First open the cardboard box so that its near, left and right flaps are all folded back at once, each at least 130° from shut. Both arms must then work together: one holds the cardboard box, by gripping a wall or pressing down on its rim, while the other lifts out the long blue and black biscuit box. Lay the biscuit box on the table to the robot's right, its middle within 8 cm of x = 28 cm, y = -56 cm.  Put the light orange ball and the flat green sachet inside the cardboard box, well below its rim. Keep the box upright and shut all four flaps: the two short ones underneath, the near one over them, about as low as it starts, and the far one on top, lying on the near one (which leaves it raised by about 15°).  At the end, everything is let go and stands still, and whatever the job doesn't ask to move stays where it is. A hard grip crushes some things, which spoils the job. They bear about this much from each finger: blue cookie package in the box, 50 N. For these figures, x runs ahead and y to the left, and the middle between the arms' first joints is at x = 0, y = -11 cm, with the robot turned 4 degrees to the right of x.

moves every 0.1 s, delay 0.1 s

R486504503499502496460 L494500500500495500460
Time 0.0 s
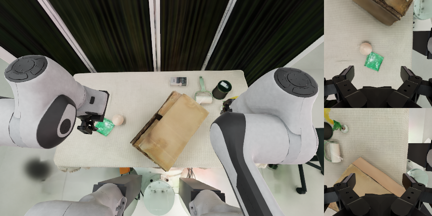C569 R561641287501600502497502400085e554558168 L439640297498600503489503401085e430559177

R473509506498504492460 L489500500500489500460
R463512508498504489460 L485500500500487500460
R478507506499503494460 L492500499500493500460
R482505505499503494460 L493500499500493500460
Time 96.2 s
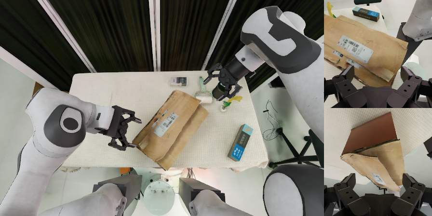C569 R553645324444576467550499413085e565557235 L478647281565575488481500402085e450562176

hold
hold
hold
hold
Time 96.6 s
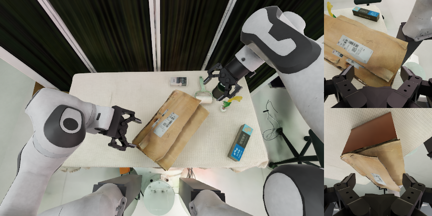C569 R553645324444576467550499413085e565557235 L478647281565575488481500402085e450562176

hold
hold
hold
hold
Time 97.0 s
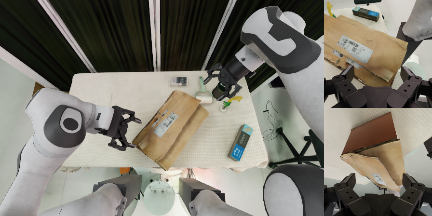C569 R553645324444576467550499413085e565557235 L478647281565575488481500402085e451562176

done
